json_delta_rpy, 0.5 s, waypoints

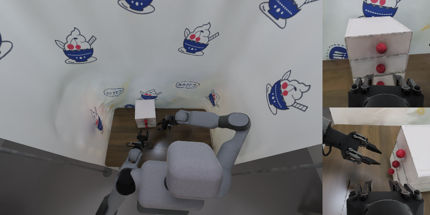R 407 100 225, 0 57 -82, 100 7 5, 41. L 401 213 156, 88 -8 -47, -8 -100 1, 47. Camera -10 60 1362, 47 2 -88, 6 -100 2

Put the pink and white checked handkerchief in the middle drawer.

{"right": {"grip": 0.47}, "left": {"position": {"x": -3.8, "y": 4.4, "z": 2.5}, "rotation": {"roll": 0.2, "pitch": -0.1, "yaw": 0.3}, "grip": 0.53}}
